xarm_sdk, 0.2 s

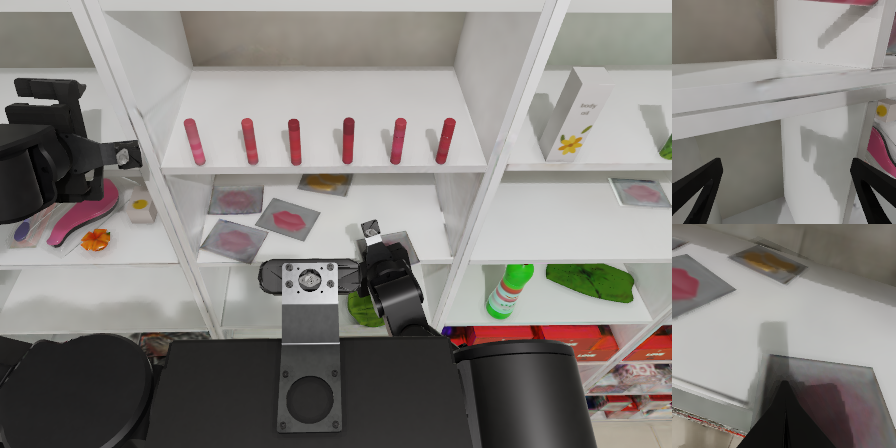R 380 -96 14, 88 17 -45, 27 -95 17, 0. L 338 294 338, 93 -3 -36, -36 3 -93, 100. Camera -144 -15 715, 65 -2 -76, -2 -100 1
right.set_servo_cartesian([380.4, -96.4, 13.8, 159.3, -61.6, 34.1])
right.set_gripper_position(0)
left.set_servo_cartesian([337.6, 294.0, 338.2, -110.9, 0.9, -92.0])
left.set_gripper_position(846)

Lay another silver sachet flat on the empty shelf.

right.set_servo_cartesian([373.9, -96.5, 3.0, 160.0, -59.5, 34.1])
left.set_gripper_position(844)
